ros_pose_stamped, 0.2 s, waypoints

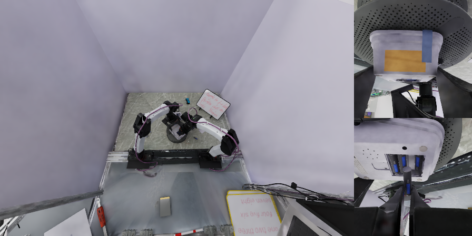R 172 -38 137, 5 30 -95, -72 -65 -24, 9. L 242 9 120, -16 -13 -98, 67 -74 -1, 84. Camera -160 12 972, 50 -3 -87, 1 -100 3
right_pose: {position: {x: 0.1717, y: -0.0383, z: 0.1375}, orientation: {x: -0.906, y: 0.394, z: 0.037, w: 0.150}}
right_gripper: {position: 0.0094}
left_pose: {position: {x: 0.2416, y: 0.0092, z: 0.1199}, orientation: {x: 0.929, y: 0.356, z: -0.101, w: 0.033}}
left_gripper: {position: 0.0841}

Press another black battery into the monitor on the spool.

right_pose: {position: {x: 0.1728, y: -0.0371, z: 0.1277}, orientation: {x: -0.907, y: 0.396, z: 0.044, w: 0.133}}
right_gripper: {position: 0.0000}
left_pose: {position: {x: 0.2436, y: 0.0216, z: 0.0928}, orientation: {x: 0.928, y: 0.363, z: -0.088, w: -0.012}}
left_gripper: {position: 0.0428}
